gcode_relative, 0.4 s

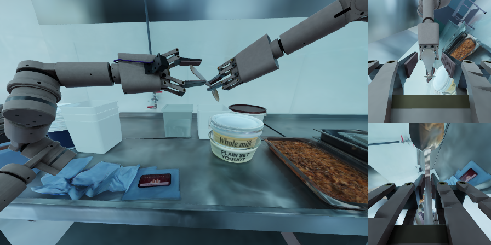R 504 -92 429, 63 64 -45, -44 -18 -88, 12. L 402 -37 468, 32 -95 2, -43 -17 -89, 50. Base. Head 0 19. Camera 44 1 452, 94 1 -33, 0 -100 -1

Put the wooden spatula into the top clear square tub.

T1 G91 G1 X0.4 Y-0.3 Z-0.2 A-0.3 B-0.3 C0.2 S0.0
T2 G91 G1 X0.0 Y0.0 Z0.0 A0.0 B0.0 C0.0 S0.0
